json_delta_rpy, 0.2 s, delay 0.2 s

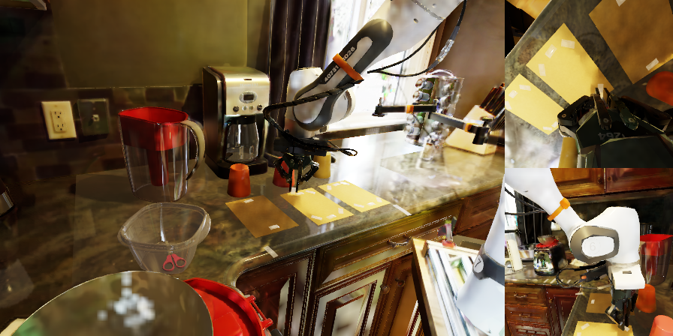R 473 -199 37, 1 -2 -100, 99 15 1, 13. Camera 326 593 416, 31 -87 -37, -94 -35 4

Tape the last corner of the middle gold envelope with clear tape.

{"arm": {"position": {"x": 0.0, "y": 0.4, "z": -2.6}, "rotation": {"roll": 0.2, "pitch": -0.1, "yaw": -0.1}, "grip": 0.00}}
